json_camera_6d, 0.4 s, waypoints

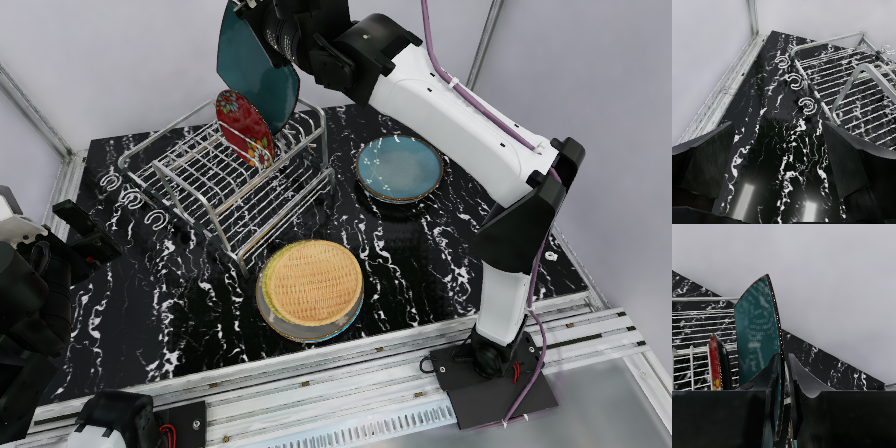R -100 -289 556, -49 -60 63, 79 -62 2, 5. L -385 20 516, -45 -64 63, 88 -44 18, 87. Camera 716, 0 -57 -82
{"right": {"position": [-0.100, -0.289, 0.556], "rotation": [-0.374, -0.509, -0.775, 0.788, -0.615, 0.024], "gripper": 0.005}, "left": {"position": [-0.385, 0.020, 0.516], "rotation": [-0.162, -0.633, -0.757, 0.878, -0.442, 0.182], "gripper": 0.087}}

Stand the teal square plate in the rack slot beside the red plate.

{"right": {"position": [-0.103, -0.281, 0.554], "rotation": [-0.372, -0.483, -0.792, 0.783, -0.622, 0.011], "gripper": 0.000}, "left": {"position": [-0.385, 0.019, 0.516], "rotation": [-0.162, -0.632, -0.758, 0.878, -0.443, 0.182], "gripper": 0.087}}
